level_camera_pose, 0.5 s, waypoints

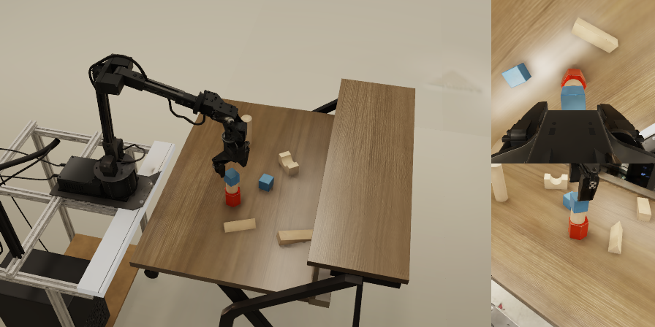R -36 937 932, 0 100 1, -80 1 -60, 50. Camera 1057, 0 70 71, 100 0 0
R491734483500600501420501440050

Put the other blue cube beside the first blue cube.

R491741483500600501420501441051
